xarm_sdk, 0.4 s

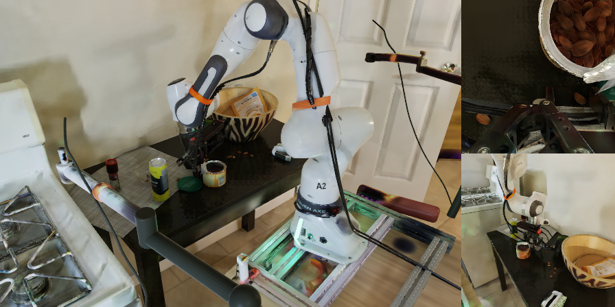R 490 0 19, -22 -5 -97, -23 97 0, 44. Camera -426 849 859, 57 -63 -52, -74 -67 0
arm.set_servo_cartesian([490.1, -0.3, 18.5, 179.9, -13.0, -166.7])
arm.set_gripper_position(421)

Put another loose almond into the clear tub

arm.set_servo_cartesian([492.0, -0.3, 13.5, 180.0, -13.0, -166.7])
arm.set_gripper_position(418)
